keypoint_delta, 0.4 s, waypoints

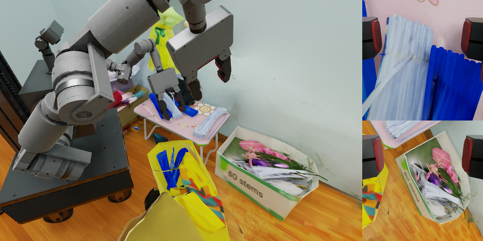R 111 355 639, 25 84 49, 83 -44 33, 106. L -41 757 989, 29 92 -26, -81 9 -57, 106. Camera 1138, 0 64 77, 100 0 0

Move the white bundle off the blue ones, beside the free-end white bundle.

R501498499502499501501498501 L502503500499498500493503495
